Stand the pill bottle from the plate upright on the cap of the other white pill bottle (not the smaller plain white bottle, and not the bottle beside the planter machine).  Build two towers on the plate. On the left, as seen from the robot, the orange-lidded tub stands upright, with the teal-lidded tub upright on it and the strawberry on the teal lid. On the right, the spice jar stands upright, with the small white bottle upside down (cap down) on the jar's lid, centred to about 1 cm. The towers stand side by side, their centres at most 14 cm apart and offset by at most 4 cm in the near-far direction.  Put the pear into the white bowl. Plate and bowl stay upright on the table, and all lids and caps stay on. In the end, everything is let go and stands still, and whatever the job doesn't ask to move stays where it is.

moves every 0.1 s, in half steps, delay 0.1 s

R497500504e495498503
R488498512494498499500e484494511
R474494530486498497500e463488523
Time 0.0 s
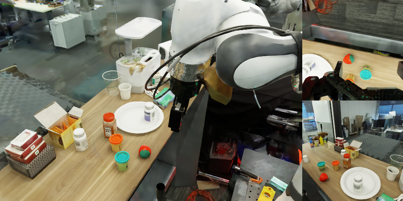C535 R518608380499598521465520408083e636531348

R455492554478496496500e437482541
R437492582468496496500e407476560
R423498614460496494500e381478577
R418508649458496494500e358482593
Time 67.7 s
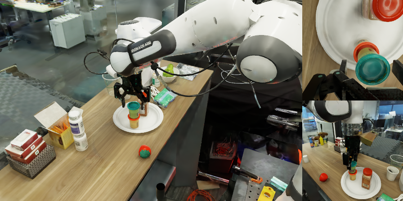C535 R480653453499600501597501477071e563549374

R517436442500488500500
R531436400498480498500
R550472355499474496495
R565510329497472495495
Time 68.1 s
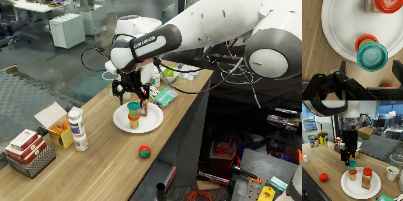C535 R479647447498600501599502484070e567545372

R574544327498474498500
R579566330500478498500
R572564357500482498500
R564554380500486500500
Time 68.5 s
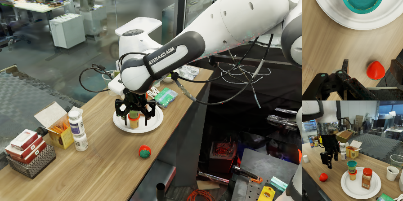C535 R485654424499600501600501499066e577538366

R545528425500494500500
R532506461
R523490484
R517484495
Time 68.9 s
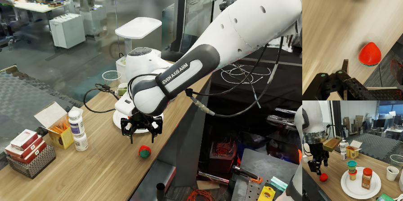C535 R490661412499600500600501505066e581536365

R515484497
R513488496
R509494496
R507498497
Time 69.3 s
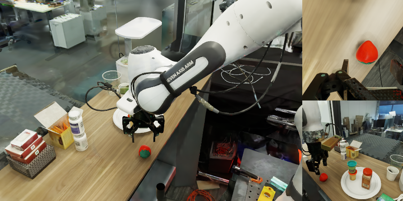C535 R491659412499600500600501503066e584534365

hold
hold
R497502504
R497502504
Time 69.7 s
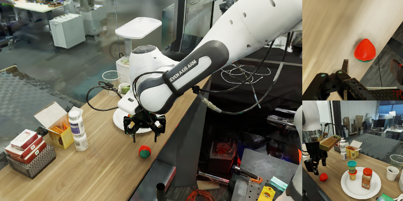C535 R492658411499600500600501503066e585534365

R497502504
R497502504
R497502504
R497502504
R497502504
R497502504
R498532502
R498560502
R496578501
R494586499
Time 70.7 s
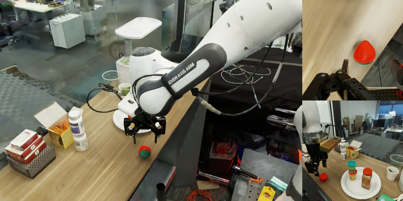C535 R493661412500600501600500502066e583535365

R494572499
R496556501
R496534501495496503500
R494516501495496505500
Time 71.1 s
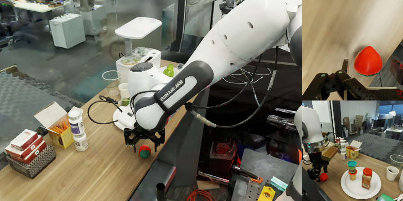C535 R493672411501600503600499502066e576538362

R492506498495498505500
R492502498495498505500
R493502497495498505460
R493502497495498505460
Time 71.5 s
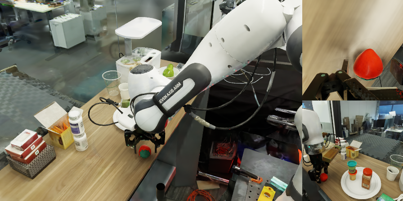C535 R493673412501600503600499502064e575539362

R494502497495498503460
R496500497495498503460
R498500498498500502460
R500500498498500500460
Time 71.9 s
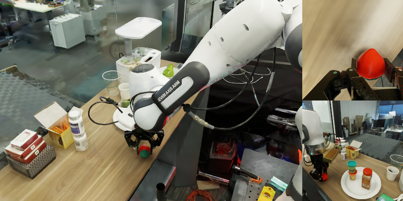C535 R492673412499600501600501503041e575539363

R499470504500504500460
R498442510500508500460
R490402539500522500490
R490372565498532498490
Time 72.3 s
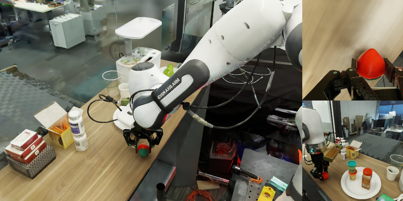C535 R490670413498600501600502502041e576539364

R487358589499542496490
R484358603499544494490
R482370613502548492490
R477380620502548492490
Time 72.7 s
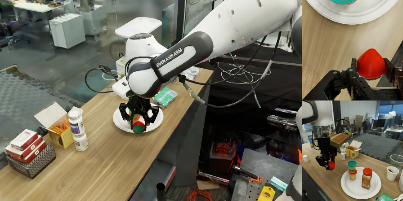C535 R486651425495600499599504484041e580537367

R474404627502550490490
R466426632504550489490
R469476608504540489490
R472520582505532487490
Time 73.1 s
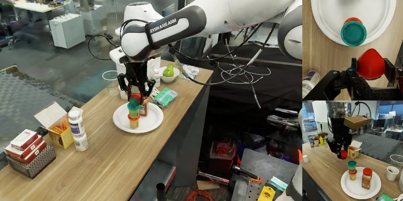C535 R483635444494600499593505463041e577538371

R479536545503520486490
R486532520502514488490
R489514506502510490490
R494500499502508492490
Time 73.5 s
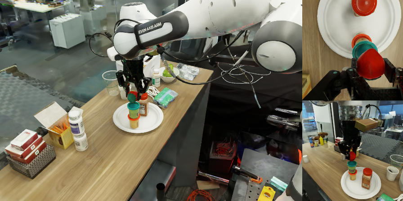C535 R481639452497600500590503456041e570544373

R496492497501506494490
R501492496499506494490
R500496498501506494490
R502500502501504496490
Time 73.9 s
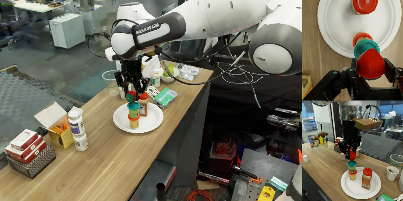C535 R480638451498600500589502454041e568545373

R503502505
R505504505
R504502503
hold
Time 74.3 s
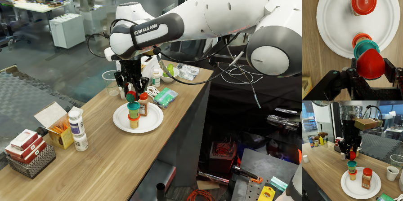C535 R480639452499600500588501453041e567545373

hold
hold
hold
hold
hold
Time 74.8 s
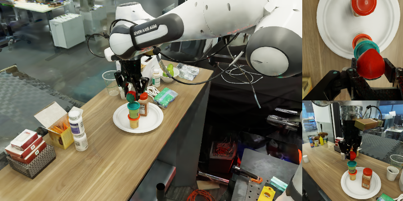C535 R480638452499600500588501453041e567545373

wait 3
R504510503
R503522507
R503530507
R501536506
R499534506
R495530507
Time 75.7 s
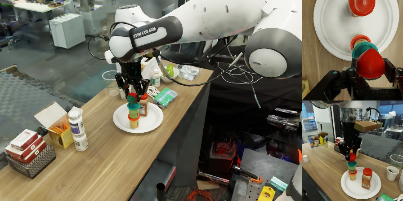C535 R481641451501600500588499452041e566546373

R493524507
R491522506501498506490
R489516506501498506490
R489514506501498506490
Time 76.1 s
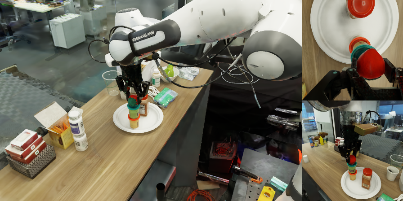C535 R481643452503600500588498452041e565547373

R489512506501498506490
R489512506501498506490
R489512506501498506521
R489512502499498506521
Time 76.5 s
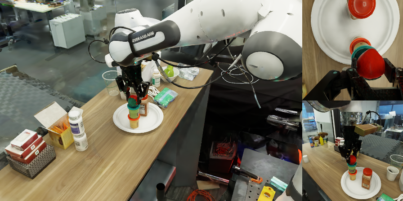C535 R481644452502600501588499452041e565547373

R492508500499498506521
R496504501499500504513
R497474485493502507505
R496446469484504507500
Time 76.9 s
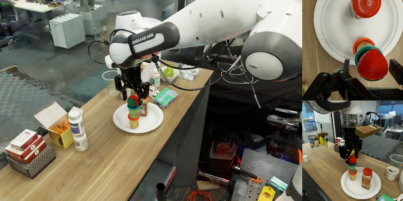C535 R480645452500600501588501453062e565547373

R490440423471508515495
R488440382459510521494
R491462347453512524500
R496486328450514525500
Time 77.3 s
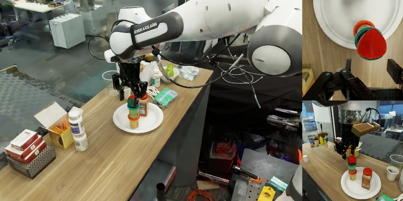C535 R476640444491599490586503449056e569544373

R502510321451514523500
R502526321455514524500
R501536325459514525500
R501542325461512525500
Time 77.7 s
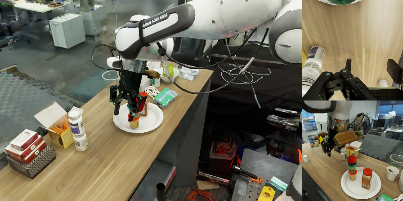C535 R473643420477592468582501443056e575540372

R503546327463512525500
R502546331465512526500
R501546335466510526500
R499544337468510527500
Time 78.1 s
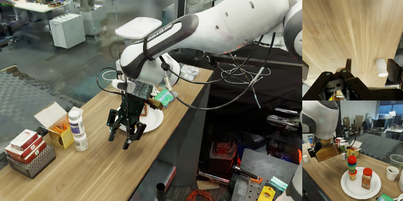C535 R470652396462579452578500437056e578538370

R496540340471510525500
R492538342471510525500
R490530364477508522500
R487526388482506517500
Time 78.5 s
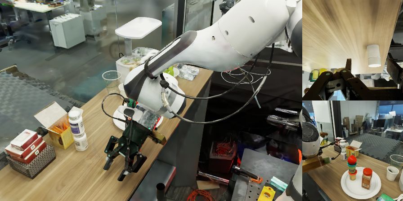C535 R468659371449564443574499433056e577538367

R490516433492502511500
R492506466497500506500
R494498489
R494494497
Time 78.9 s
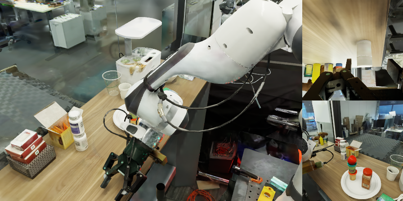C535 R467663360445558441573499431056e575539364

R494494497
R496494497
R496494497
R497494495
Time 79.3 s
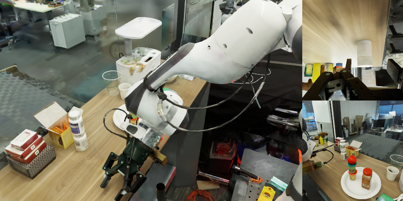C535 R467663360444558441573499431056e575539364

R496494497
R496496497
R498496500
hold
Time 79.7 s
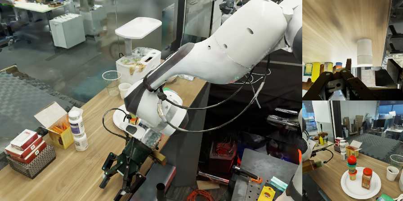C535 R467662360444558441573500432056e575539364

hold
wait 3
R487504481
R472510466
R464528456
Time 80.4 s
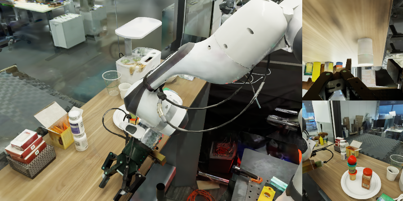C535 R466662359444558441573500431056e575539363

R458552453
R460562462
R465564471
R469552482
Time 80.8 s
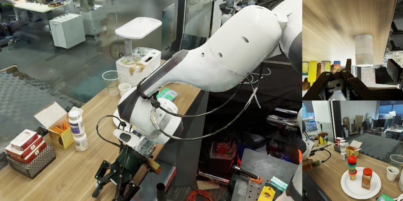C535 R462665352444556439573499432056e571541361

R474540489
R481528494
R486520499
R492518500
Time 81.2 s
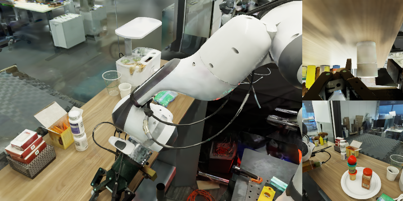C535 R459669350444557439573498432056e567544360

R494516501
R494518501504500499460
R496518501504500499460
R496516499502500498460
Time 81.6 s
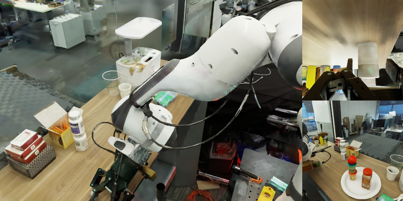C535 R459669350444557440573499432048e567545360

R496510501500500500460
R497506504500500500466
R499506504500500500467
R504486513507504493467
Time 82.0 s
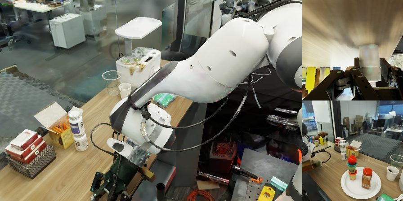C535 R458670350444558440573499432033e566545359

R508468524515508487467
R514458541528514473490
R523446551536518460490
R527442550539520455490
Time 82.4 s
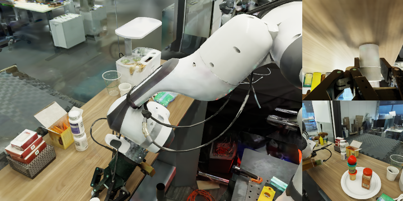C535 R458669355447567448570501429033e568544359

R526440546537522456490
R526448546535524456490
R529460548533524455490
R534468555534526451490
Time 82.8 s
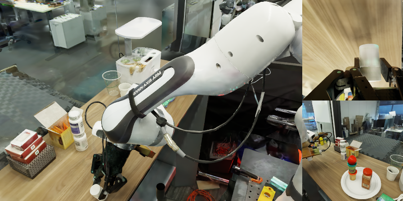C535 R459663363461587469565502424033e574540356

R533470561535528448490
R537472564534530441490
R535474572537532436490
R533482582539534432490
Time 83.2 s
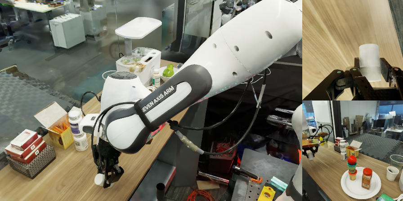C535 R463659371482598488557501418033e574540353

R528488587542534429490
R525496590545534425490
R521502592545534423490
R517518593545532425490
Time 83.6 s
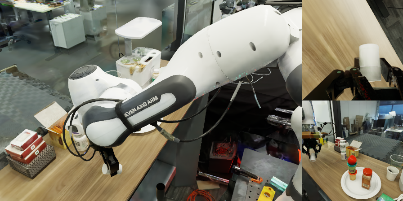C535 R468658380515599504545496411033e565548349

R514534594543530427490
R509550579536524442490
R505560560529518457490
R501550537521512474490
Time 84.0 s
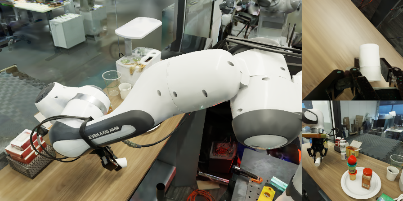C535 R471665391546588514535496406033e549567348

R501532518517510485490
R501506506514510492490
R502498502511510496490
R505498505509510496490
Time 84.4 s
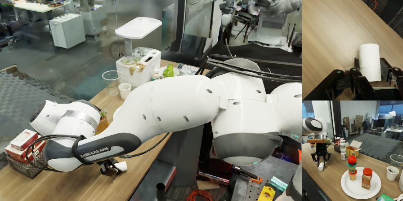C535 R470673393553583517534498406033e543578350

R505498505509510496490
R505498505509510498490
R505496505509510498490
R505496505509510498490
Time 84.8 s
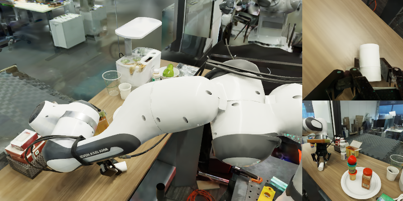C535 R470673393553583518534498406033e543579350

R505498505509510498490
R505498505507508497524
R505498505505504497524
R505498505502502498524
